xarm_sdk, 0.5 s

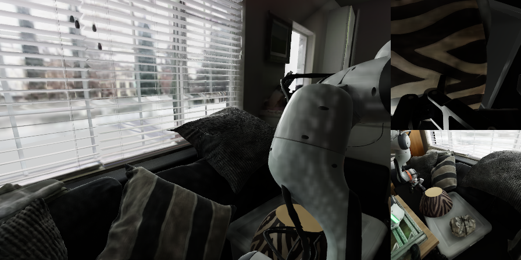R 332 240 179, 5 -87 -50, -4 50 -87, 88. Camera 212 701 732, 67 -71 -21, -73 -68 -3
arm.set_servo_cartesian([331.9, 239.6, 178.6, -119.8, -0.4, -176.4])
arm.set_gripper_position(850)

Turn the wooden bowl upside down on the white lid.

arm.set_servo_cartesian([325.0, 210.9, 211.6, -130.4, 0.0, -174.5])
arm.set_gripper_position(848)
